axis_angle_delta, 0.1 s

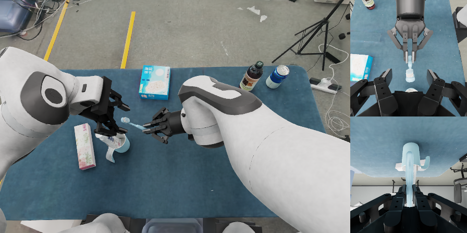R 365 102 208, -4 86 -50, -100 -6 -1, 11. L 363 165 293, 2 -50 -87, -100 -4 1, 66. Camera 148 -15 866, 38 3 -93, 6 -100 -1

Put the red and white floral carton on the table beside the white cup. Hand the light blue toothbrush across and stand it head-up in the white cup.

right position: 0.0 0.0 0.0; gripper: 0.0
left position: 0.0 0.0 0.0; rotation: 0.03 0.05 1.00 0.1; gripper: 6.2
